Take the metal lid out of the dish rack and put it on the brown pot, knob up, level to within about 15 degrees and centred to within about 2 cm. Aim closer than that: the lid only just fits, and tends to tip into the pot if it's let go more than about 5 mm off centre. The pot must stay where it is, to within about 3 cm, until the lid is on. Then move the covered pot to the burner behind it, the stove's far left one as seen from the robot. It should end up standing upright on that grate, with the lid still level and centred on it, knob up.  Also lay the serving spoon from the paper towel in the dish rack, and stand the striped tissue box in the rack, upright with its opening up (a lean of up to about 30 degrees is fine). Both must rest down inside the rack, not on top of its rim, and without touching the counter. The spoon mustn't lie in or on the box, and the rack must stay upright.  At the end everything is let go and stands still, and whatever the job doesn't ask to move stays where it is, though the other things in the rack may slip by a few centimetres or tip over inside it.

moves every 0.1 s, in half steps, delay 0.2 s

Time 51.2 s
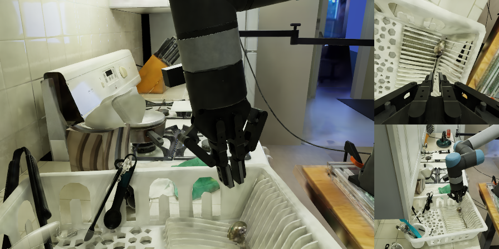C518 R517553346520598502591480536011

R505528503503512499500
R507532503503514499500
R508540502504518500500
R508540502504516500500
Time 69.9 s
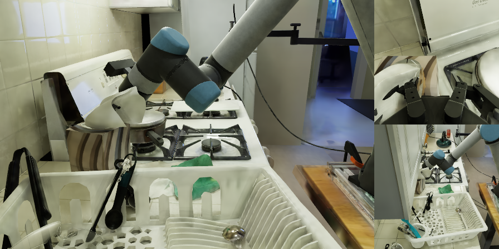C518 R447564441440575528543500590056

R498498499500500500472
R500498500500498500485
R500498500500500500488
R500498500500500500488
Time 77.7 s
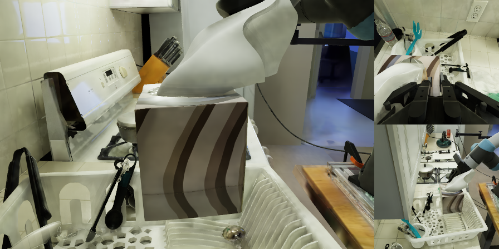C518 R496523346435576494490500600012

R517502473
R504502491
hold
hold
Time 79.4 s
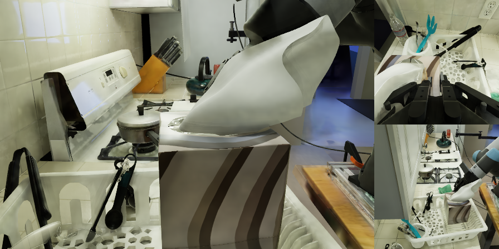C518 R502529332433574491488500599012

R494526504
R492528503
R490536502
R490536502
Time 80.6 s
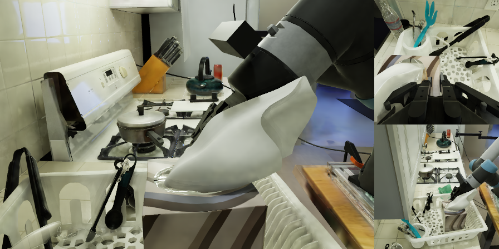C518 R499544332433574491488500599012

R501530503
R501528503
R501522503
R501520503
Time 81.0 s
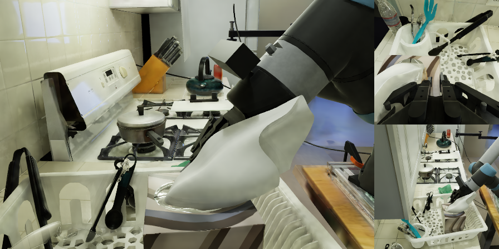C518 R499548332433574491488500599012

R501522503
R501520503
R501512503
R501506503
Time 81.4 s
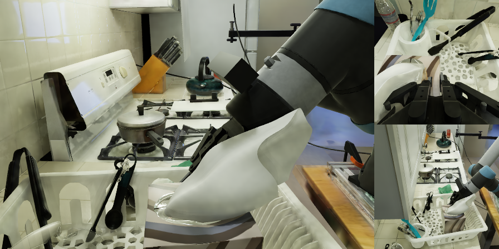C518 R499551332433574491488501599012

R501502503501500498540
R501502503501500498540
R501502503500500500540
R501500503500500500530
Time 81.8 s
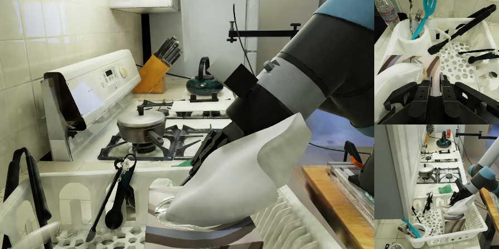C518 R499553332434574491488500599012

R501500503500500500518
R499500502500500500507
hold
hold
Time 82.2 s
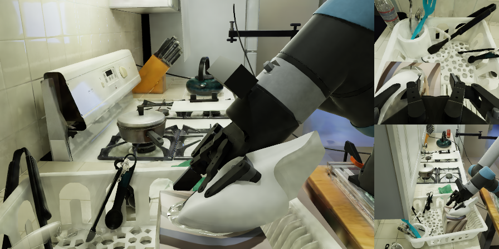C518 R499553332434574491488500599052

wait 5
R508492502
R517484501
R523476502
R517482501
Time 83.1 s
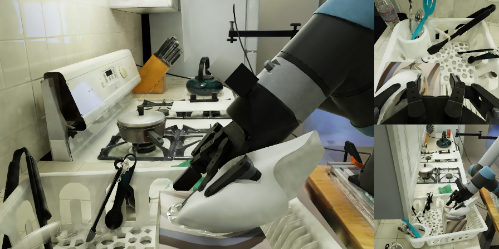C518 R499552332434574491488500599052

R516480503
R517478506
R521470507
R520472509
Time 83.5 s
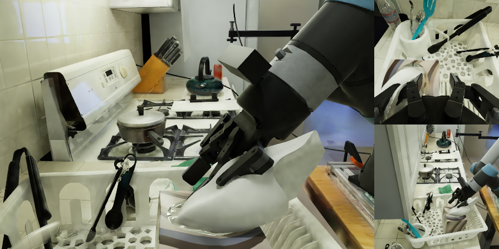C518 R502549333434574491488500599052

R515478507
R513480510
R512478512
R514474518
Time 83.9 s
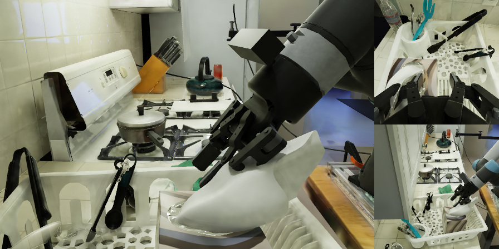C518 R505545334434574491488500599052

R514472518
R511480514
R510480516
R509480518
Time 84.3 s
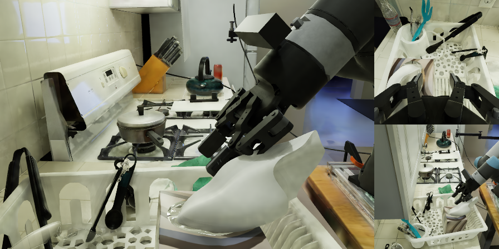C518 R508540337434574491488500599052

R511474523
R512474521
R508480515
R508480515
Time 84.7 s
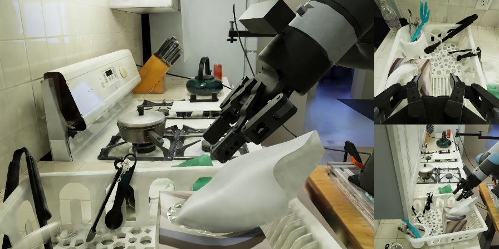C518 R509537341434574491488500599052

R509480518
R511474523
R507484514
R502492505
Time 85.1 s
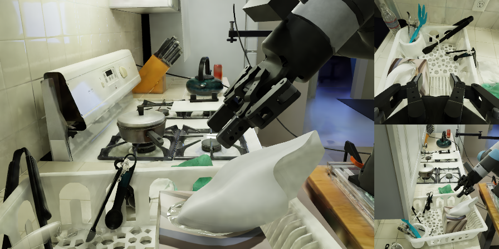C518 R511533344434574491488500599052

hold
hold
hold
hold
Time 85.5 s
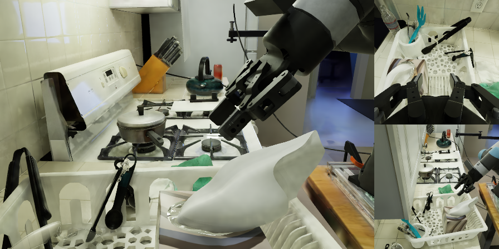C518 R511532345434574491488500599052

hold
hold
hold
hold
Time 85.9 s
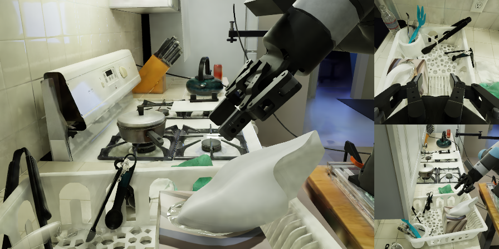C518 R511532345434574491488500599052

hold
hold
hold
hold
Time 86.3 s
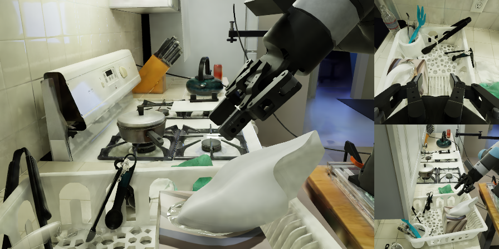C518 R511532345434574491488500599052

hold
hold
hold
hold
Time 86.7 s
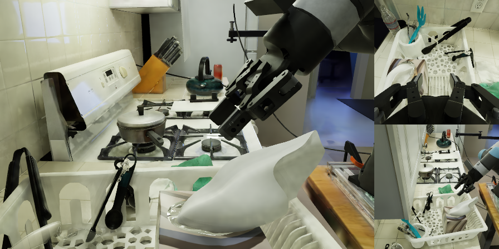C518 R511532345434574491488500599052

done
